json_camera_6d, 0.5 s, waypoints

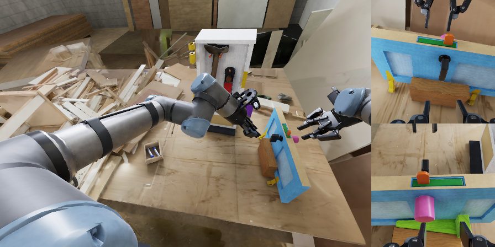R 468 36 606, -56 48 67, 15 -74 65, 45. L 278 32 606, 74 50 44, -2 68 -74, 35. Camera 734, -10 -67 -74
{"right": {"position": [0.468, 0.036, 0.606], "rotation": [-0.814, -0.469, -0.342, 0.152, -0.741, 0.654], "gripper": 0.045}, "left": {"position": [0.278, 0.032, 0.606], "rotation": [0.670, -0.536, -0.514, -0.023, 0.678, -0.735], "gripper": 0.035}}

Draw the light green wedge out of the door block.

{"right": {"position": [0.495, 0.040, 0.678], "rotation": [-0.766, -0.507, -0.397, 0.151, -0.741, 0.655], "gripper": 0.045}, "left": {"position": [0.119, 0.048, 0.645], "rotation": [0.641, -0.760, 0.106, 0.537, 0.346, -0.769], "gripper": 0.035}}
